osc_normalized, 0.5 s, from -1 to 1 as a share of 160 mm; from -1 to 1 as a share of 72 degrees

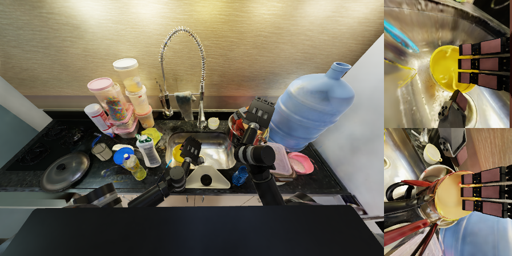R 657 -316 230, 93 35 -11, 32 -92 -23, 38, tips -22 92 161, -34 130 158, -38 151 134, -35 170 108. L 573 11 -86, 26 -57 -78, -89 -46 4, 28, tips -17 -100 156, -36 -128 147, -38 -146 121, -37 -163 94. Base. Camera 110 2 724, 67 -1 -74, -1 -100 0

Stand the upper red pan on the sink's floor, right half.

[0.121, 0.005, -0.229, 0.003, -0.008, 0.007, 0.36, 0.000, 0.000, 0.000, 0.000, 0.000, 0.000, 0.000, 0.000, 0.000, 0.000, 0.000, 0.000, 0.001, 0.002, 0.190, 0.006, -0.004, -0.003, 0.36, -0.006, 0.003, 0.004, 0.024, -0.072, 0.058, 0.013, -0.077, 0.059, 0.012, -0.079, 0.057, 0.000, 0.000, 0.000]
